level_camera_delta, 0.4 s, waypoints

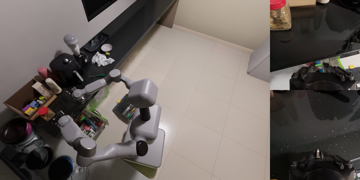R -558 1244 648, -29 91 30, 72 0 70, 18. L -586 1183 446, -30 83 47, 71 -14 69, 20. Camera 1253, 0 85 53, 100 0 0

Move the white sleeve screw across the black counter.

R500494500500500500504 L500500500500500500499
